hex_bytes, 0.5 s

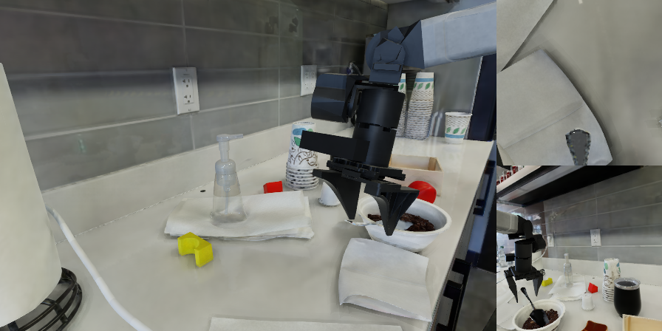R 187 234 419, -20 96 -17, -55 3 84, 65. Camera 310, -1 31 95, 100 4 0

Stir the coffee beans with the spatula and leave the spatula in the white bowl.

8907E343763F8FE77C009
